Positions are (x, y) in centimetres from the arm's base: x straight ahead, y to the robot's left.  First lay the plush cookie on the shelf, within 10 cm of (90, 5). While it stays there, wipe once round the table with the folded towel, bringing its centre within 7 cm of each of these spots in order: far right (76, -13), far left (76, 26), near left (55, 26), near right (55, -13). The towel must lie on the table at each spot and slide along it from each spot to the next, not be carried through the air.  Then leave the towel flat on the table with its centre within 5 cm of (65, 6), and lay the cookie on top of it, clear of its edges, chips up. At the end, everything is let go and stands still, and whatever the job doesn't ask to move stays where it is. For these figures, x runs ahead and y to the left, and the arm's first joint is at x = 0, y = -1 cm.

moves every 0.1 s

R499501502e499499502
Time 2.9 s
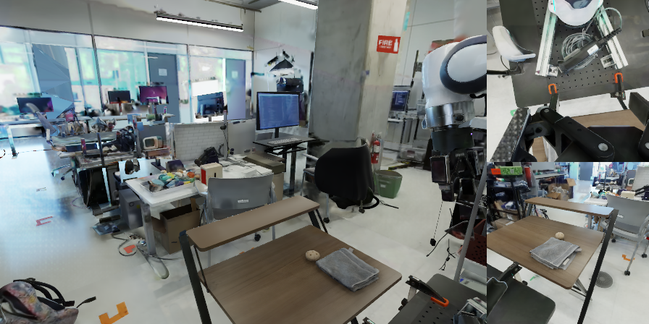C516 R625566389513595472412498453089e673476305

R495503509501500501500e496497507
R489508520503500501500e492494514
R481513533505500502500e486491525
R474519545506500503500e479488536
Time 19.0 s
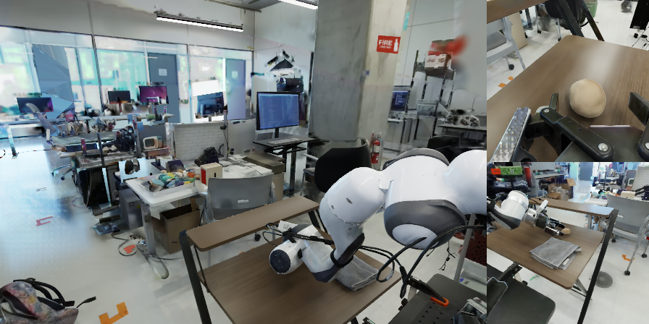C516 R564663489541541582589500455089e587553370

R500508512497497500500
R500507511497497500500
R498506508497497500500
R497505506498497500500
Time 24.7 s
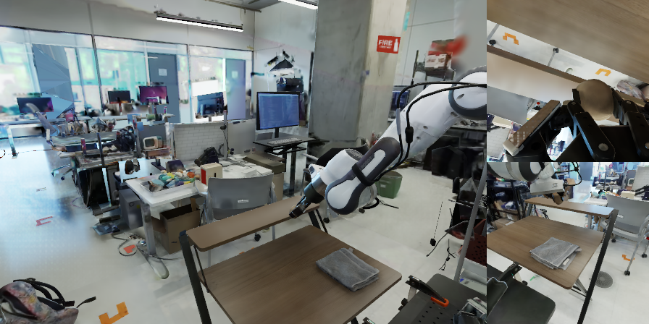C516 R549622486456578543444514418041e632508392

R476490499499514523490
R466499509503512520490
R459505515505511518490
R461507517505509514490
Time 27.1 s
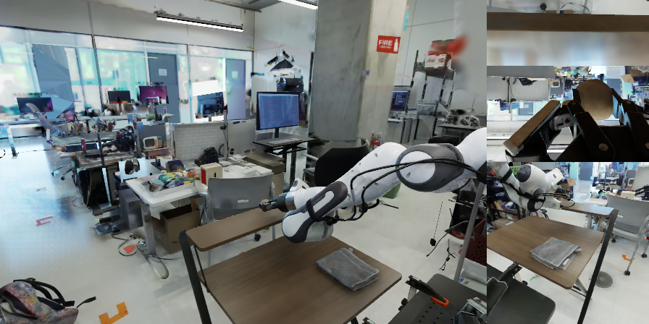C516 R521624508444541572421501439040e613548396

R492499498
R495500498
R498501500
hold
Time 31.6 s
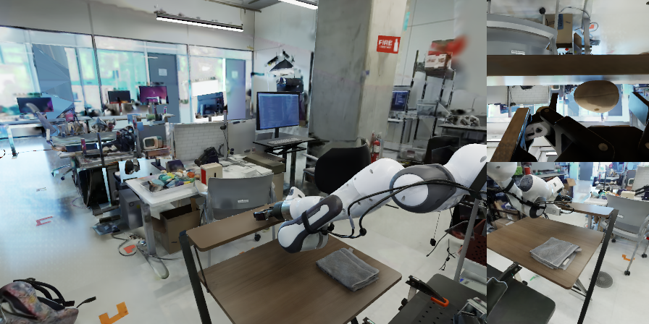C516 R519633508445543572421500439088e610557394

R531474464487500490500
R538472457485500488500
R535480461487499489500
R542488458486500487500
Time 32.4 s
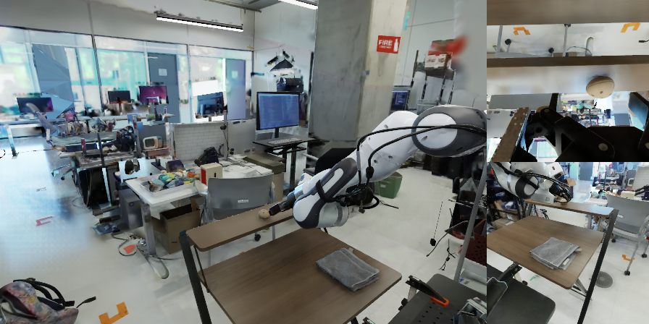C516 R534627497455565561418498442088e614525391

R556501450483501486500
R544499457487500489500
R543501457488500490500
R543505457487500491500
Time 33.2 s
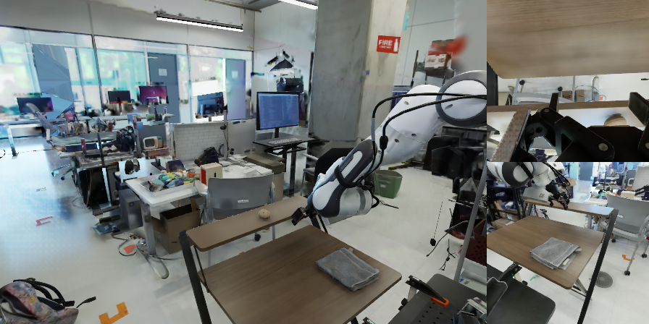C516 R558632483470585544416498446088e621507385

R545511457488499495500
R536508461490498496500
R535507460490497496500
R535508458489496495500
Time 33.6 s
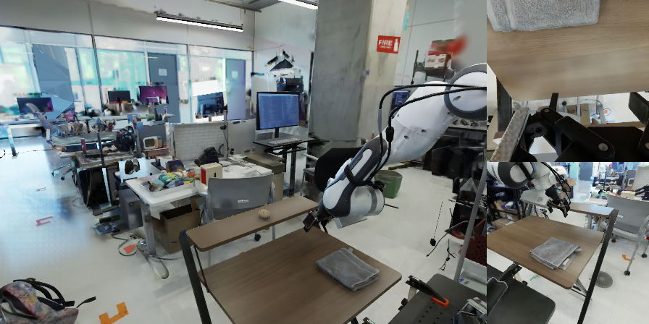C516 R569637478474589537414496449088e625504385

R539510456488496495500
R532506461490496496500
R534506461490496496500
R535506459490496496500
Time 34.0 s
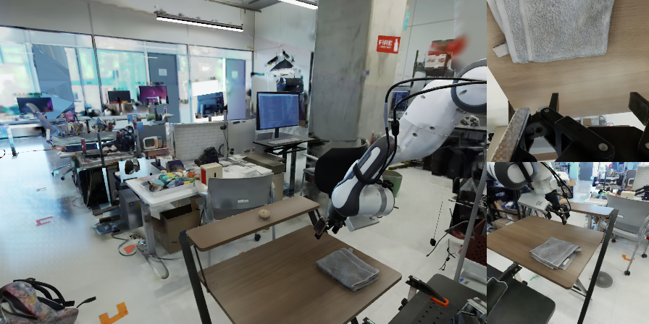C516 R579642472478593528414494450088e629502386

R538509456489496496500
R531505461491496497500
R532505461490496497500
R534506460490495496500
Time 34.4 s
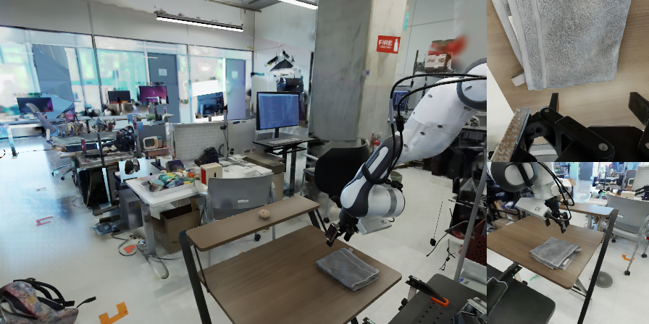C516 R589646466481596519413493452088e633501386

R537508457489495496500
R531505462491495497500
R529507463491496497500
R526507465492496497500
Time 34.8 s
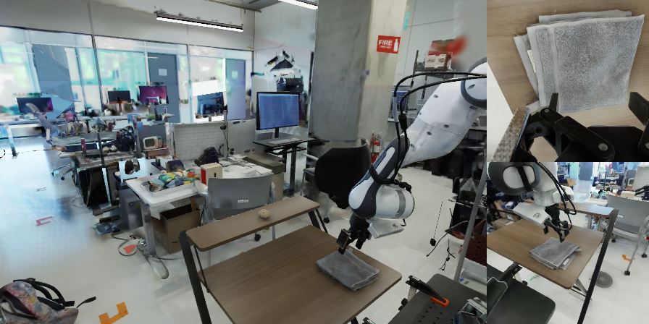C516 R598651460484598511412491453088e636500387

R523508466492495497500
R521507469493495497500
R519506472494495498500
R515504476496495498500
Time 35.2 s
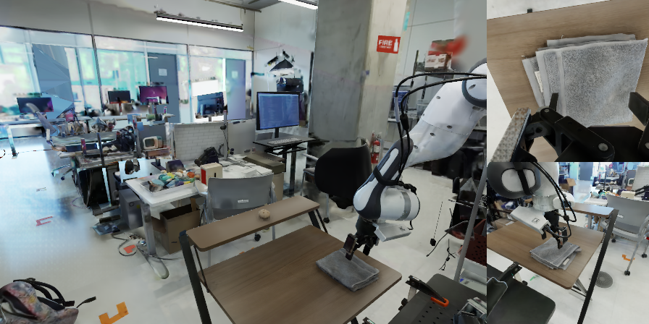C516 R604654455486599505412490454088e638500387

R511505479497495499500
R507507481498495499500
R505508482498495499500
R504510484499495499500
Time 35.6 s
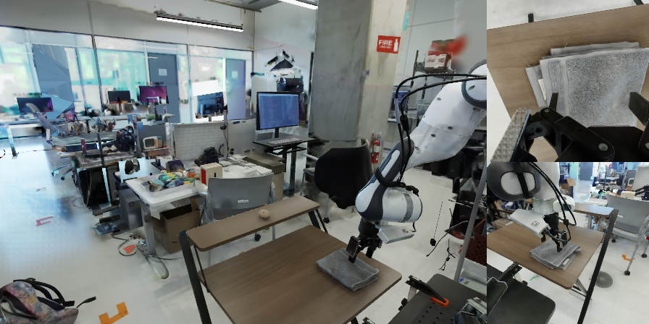C516 R605656454486599504412490454088e638501388

R503510485499495499500
R503510487499495499500
R503508489500495499500
R502505491501495500500
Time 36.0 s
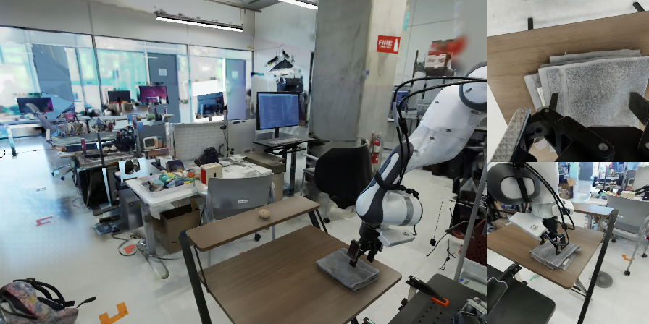C516 R606658452487599502412489455088e638502389

R502503493501495500500
R501501493501495500500
R500500493501495500500
R500500493501495500500
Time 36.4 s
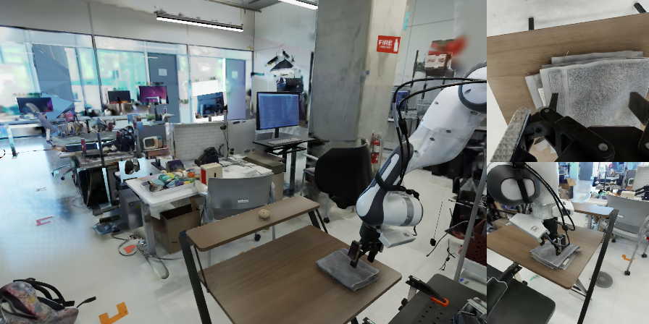C516 R607659452487599502412490453088e638502389

R499500493501496500500
R500500492500497500500
R500500493
R500499495
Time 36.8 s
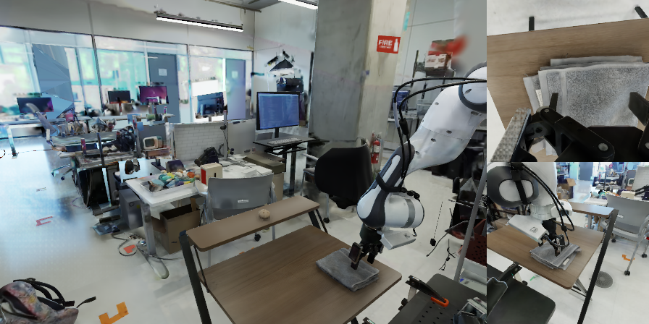C516 R606659451487599502414490450088e638502389

R500498498
R500497499
R500497500
R500497500
R500497500
R500497500
R501498500
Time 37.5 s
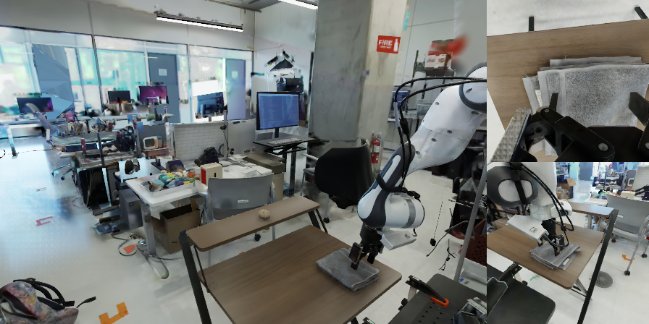C516 R606659450487599502414490450088e639502389

hold
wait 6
R499510499
R499520498
R499525499
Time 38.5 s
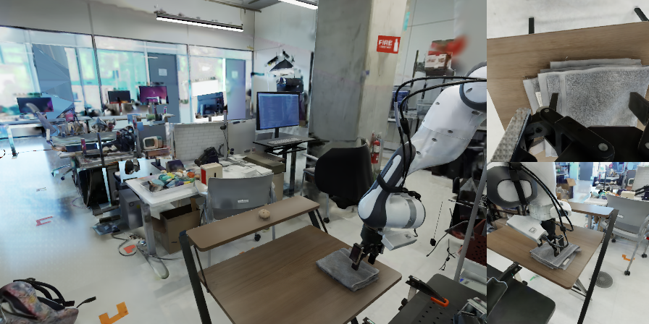C516 R607660449487599501414490450088e639502390

R498529501
R497529504
R496528507
R495526509
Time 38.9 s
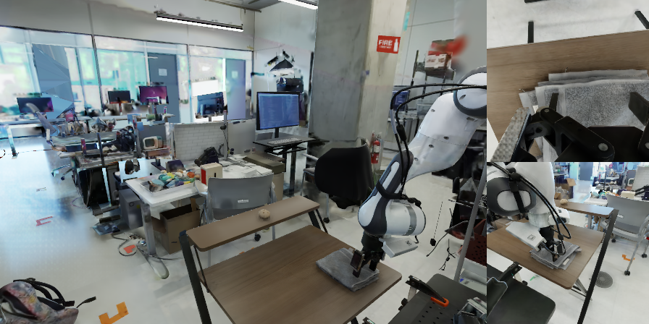C516 R607665447488599500414490451088e638506392

R495525510
R495523510
R495523510
R489520523
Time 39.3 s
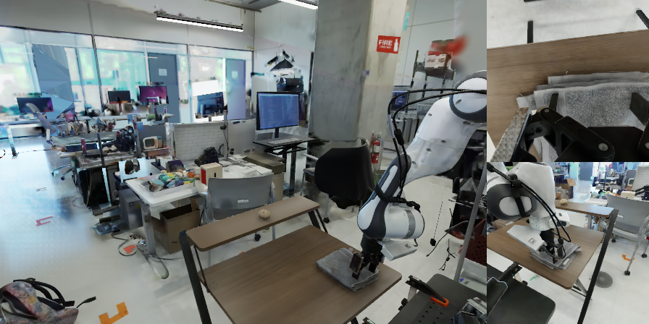C516 R607668448488599501413490451088e638508393

R482520535502498501500
R476521546501497501500
R478521540
R477521542
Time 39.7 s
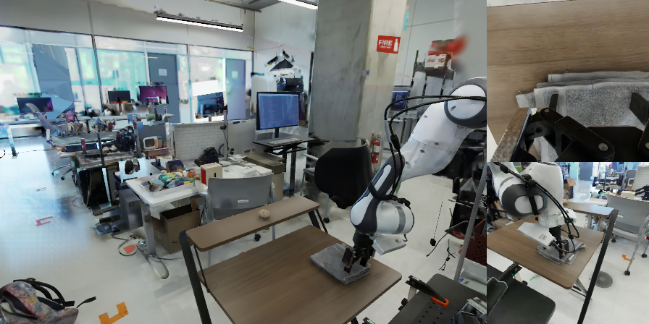C516 R602668457486599502415489449088e637512396

R476521544500498499500
R474521548500497499500
R479521541
R478522543
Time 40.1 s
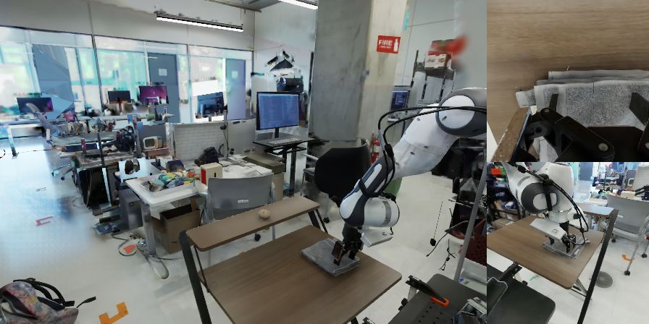C516 R597668467485599502416488446088e635516398

R478522544500499498500
R476522549500498497500
R479522541
R478523543
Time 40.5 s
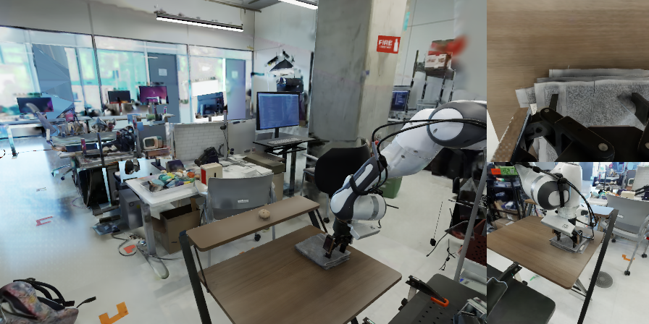C516 R591668477485599501418488444088e633522400

R477523545500499498500
R475523549
R479523542
R473523522
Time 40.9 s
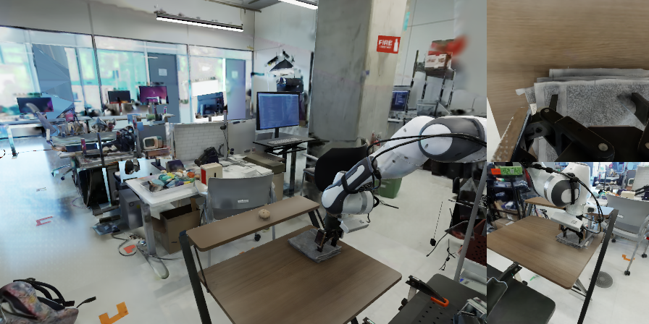C516 R585668489485599500419487443088e630531402

R466523501
R459522485
R464521482
R464521479
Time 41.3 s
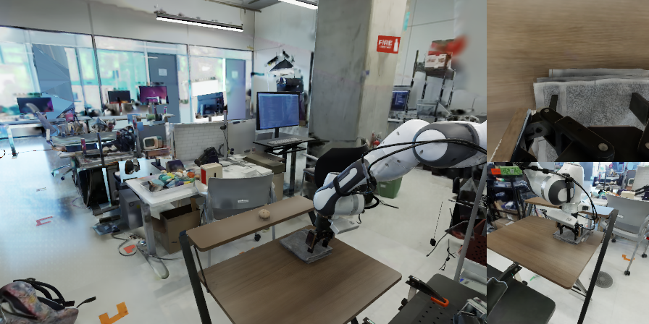C516 R575669486485599500419487443088e626534401

R465520477
R463520474
R471520477
R470520475
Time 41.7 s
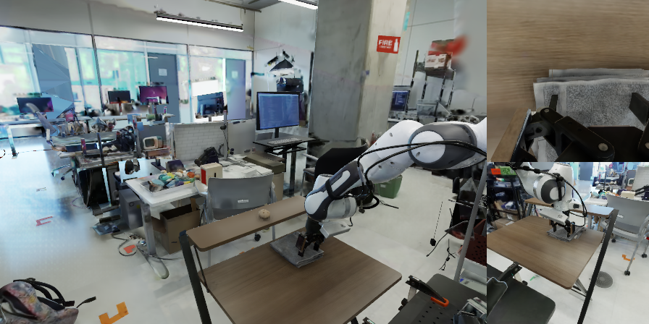C516 R565669480485599500419488443088e621534399

R469520472
R466520468
R472520471
R471520469
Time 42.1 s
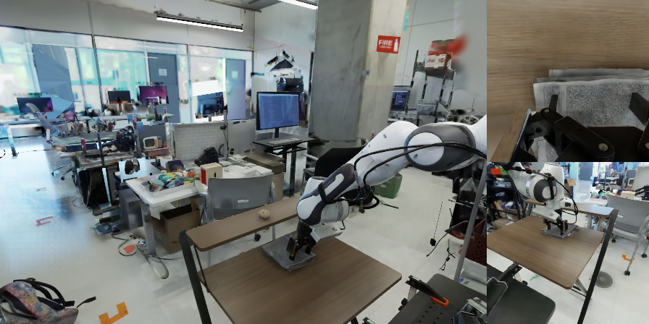C516 R556669475485599500419488443089e616534396

R470520467
R466520464
R473520469
R471520468
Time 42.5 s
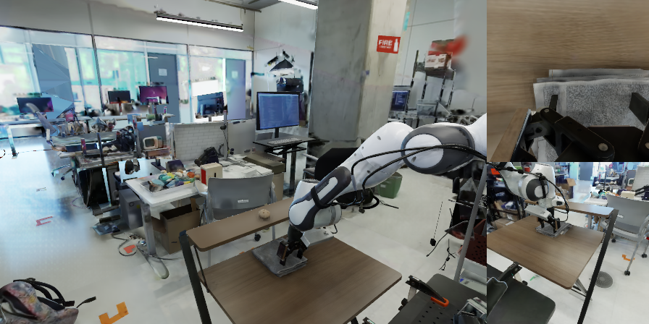C516 R546669468485599500419488443089e612534393

R471520468
R467520466
R473520471
R471520472
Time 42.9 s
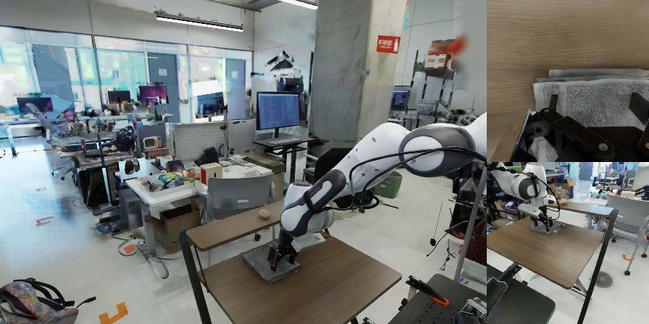C516 R535669459485599499419488443089e606534389

R469520472
R465520471
R471520477
R468520478
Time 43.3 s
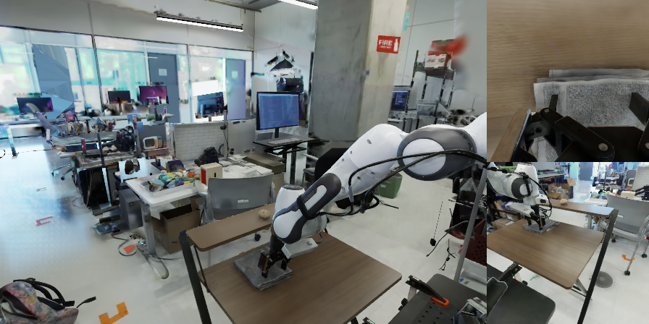C516 R527669450486599499419488443089e602534385

R465520479
R462520478
R466520481
R469520482
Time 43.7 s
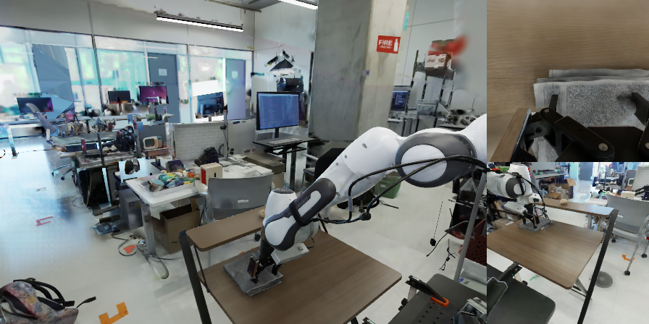C516 R518669445485599500419488443089e598535382

R474520485
R477520487
R480520488
R482520490
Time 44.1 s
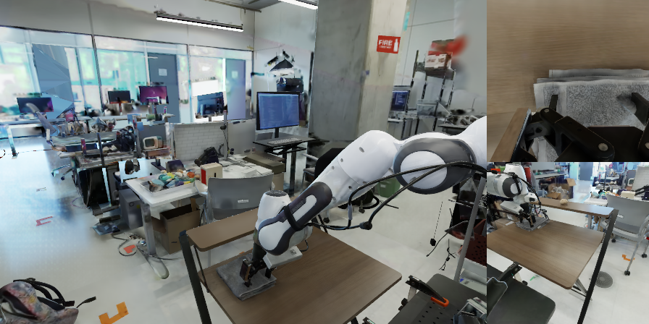C516 R511669440485599500419488443089e596537379

R485520491
R487520492
R488520493
R488520492
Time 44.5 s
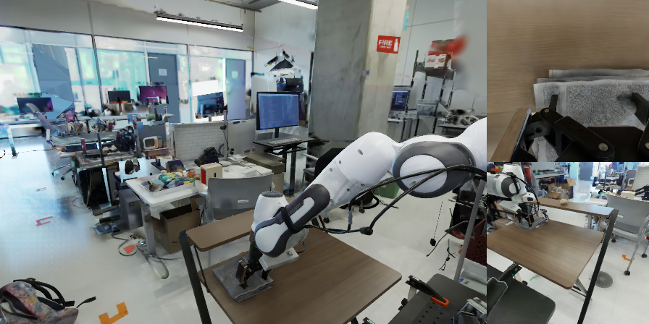C516 R508669438485599500419488443089e594538378

R488520492
R490520493
R492520495
R494520496
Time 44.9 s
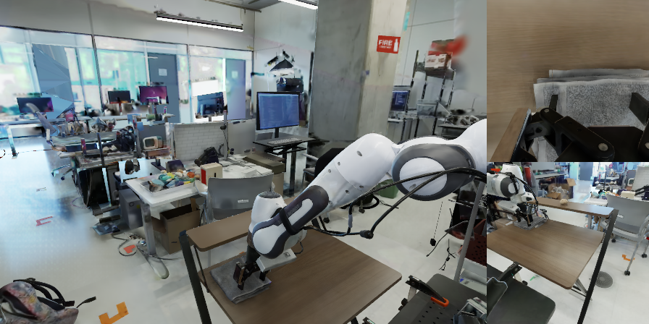C516 R506669437485599500419488443089e594539377

R496520497
R496519497
R496519497
R496519497
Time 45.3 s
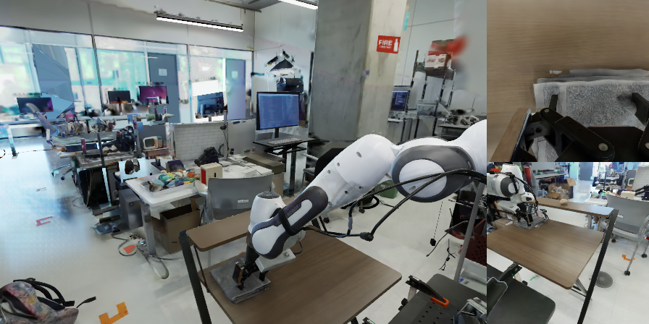C516 R506669437486599500418488443089e593540377

R497519497
R498519497
R498519497
R498518497
R506518485
R515518473
R520518465
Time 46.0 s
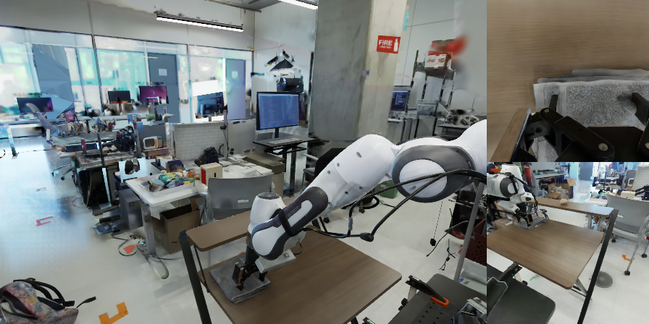C516 R506669437485599501418488443089e593540376

R529518453
R537518445499500497500
R541518444498500497500
R545517441498500496500
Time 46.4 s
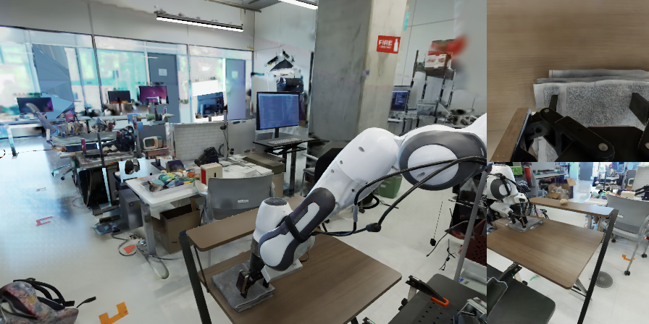C516 R510669428484599503419489442089e593531373

R548517440497501497500
R546517442497501497500
R547516441497501497500
R548516441497501497500
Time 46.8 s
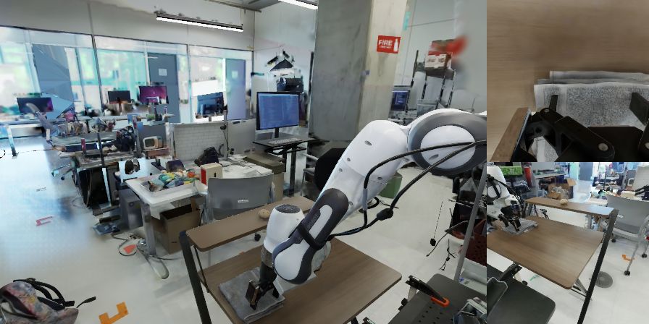C516 R517669416484599503420489442089e594524370

R546516444497501497500
R547515442497502497500
R547515442497502497500
R545515444497502497500
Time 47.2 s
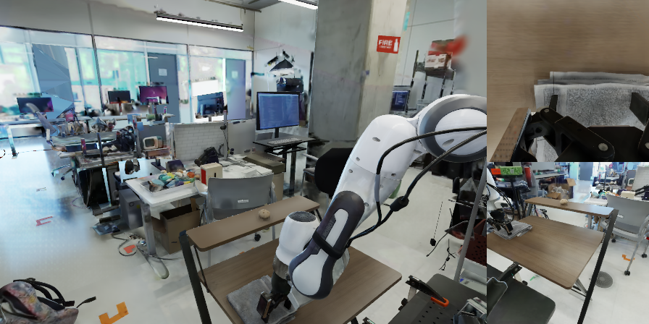C516 R524669407484599503420489441089e595518367

R549514465497502497500
R554514485497502497500
R558514503497503497500
R551514507497502497500
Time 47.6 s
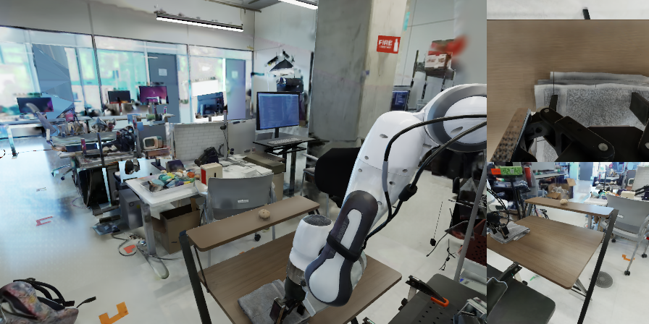C516 R535670402485599503419490443089e598514367

R552514513498501498500
R552514516
R555514519
R547514514
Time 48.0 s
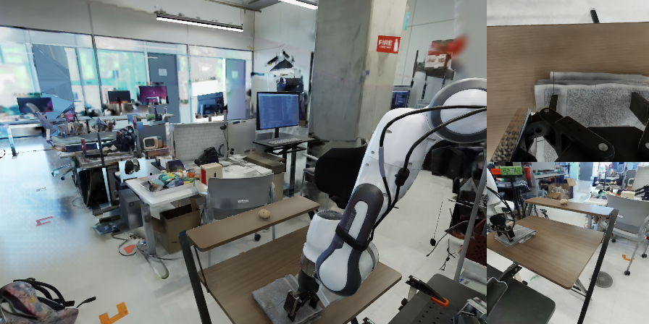C516 R545669409485599503418489444089e603512373

R548514515
R548514516
R552514519
R545514514
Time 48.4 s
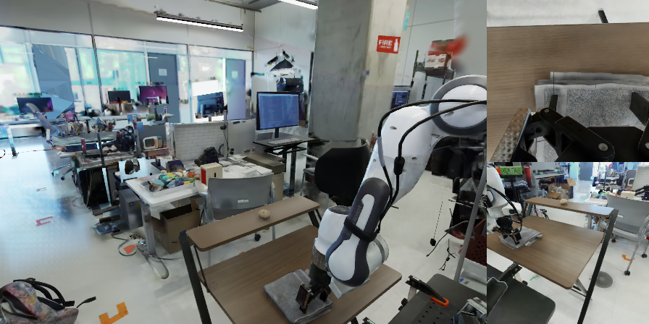C516 R555669416486599502418489444089e609511378

R547513515
R547513516
R550513519
R543513514
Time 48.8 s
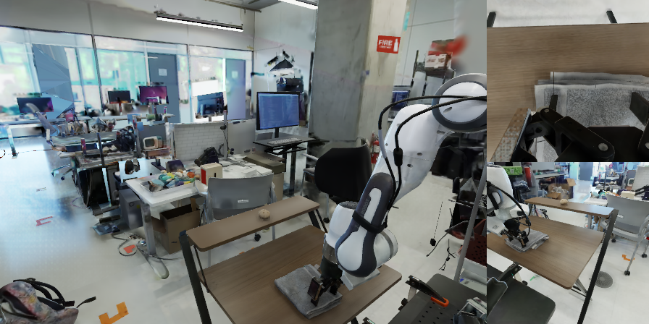C516 R564669421486599502418490444089e615510383

R545513515
R545513516
R549513519
R542513514
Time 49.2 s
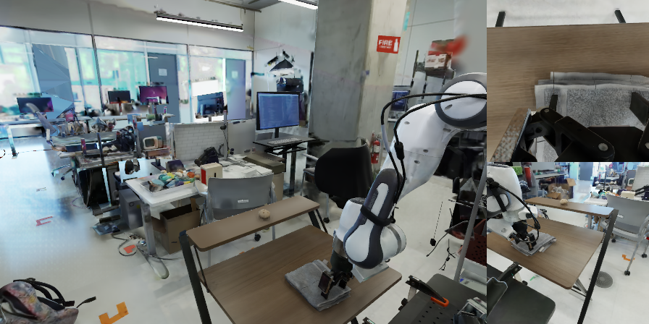C516 R575669430486599503418490444089e622510388

R544513515
R544513515
R547513518498498499500
R541513513498498499500
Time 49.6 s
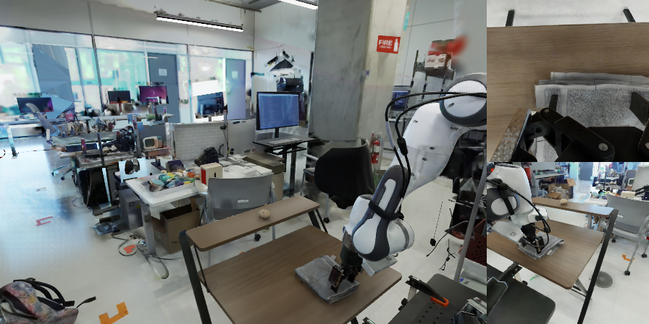C516 R586669437486599503418490444089e629510391

R542513514498498499500
R542513515497498499500
R545513518497498499500
R538513515497498499500
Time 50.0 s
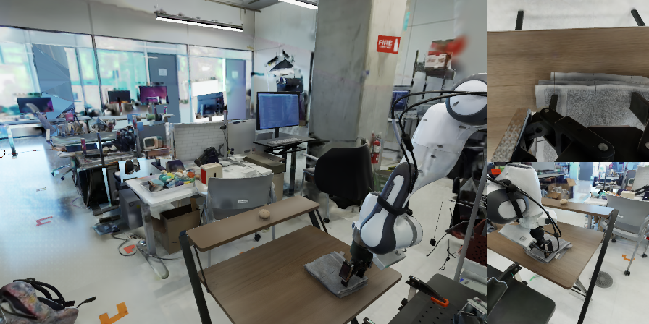C516 R596669443486599503418490444089e637510394

R539513518497498499500
R538513519498498499500
R540513523
R532513519
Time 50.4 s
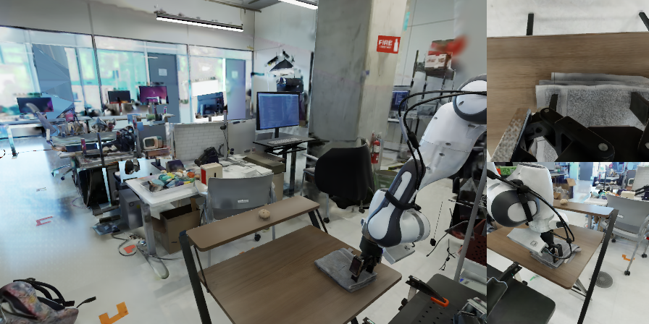C516 R607669449487599503418491444089e643510396

R506514509
R479514500
R459514493
R447514490
